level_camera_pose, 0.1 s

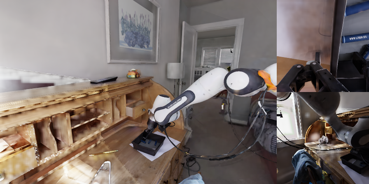R 53 525 875, -31 94 15, -53 -4 -85, 61. Camera 537, 0 21 98, 100 1 0
R513631469469594515447496415061

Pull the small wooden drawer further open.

R514631468469594515447496415061
